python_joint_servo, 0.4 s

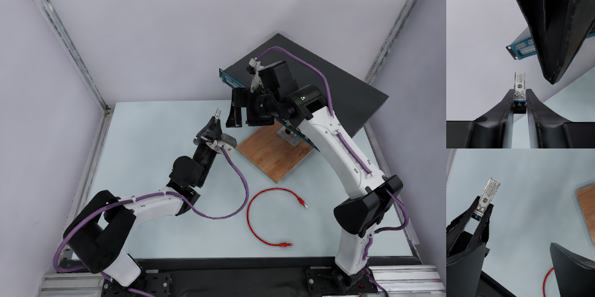R joints 31 109 123 -57 -12 23, 382 -20 320, 52 55 -65, 37 -84 -41, 74. L joints -41 93 44 69 -14 42, 396 53 309, 85 -41 34, -17 -81 -56, 13. Camera -124 20 925, 56 2 -83, -2 -100 -3
right.servo_j([0.533, 1.895, 2.154, -1.003, -0.203, 0.396])
right.gripper.move(0.074)
left.servo_j([-0.716, 1.625, 0.771, 1.206, -0.243, 0.724])
left.gripper.move(0.013)

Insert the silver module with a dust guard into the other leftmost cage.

right.servo_j([0.622, 1.629, 1.619, -0.432, 0.042, -0.274])
right.gripper.move(0.075)
left.servo_j([-0.514, 1.543, 0.918, 0.813, 0.177, 0.333])
left.gripper.move(0.000)
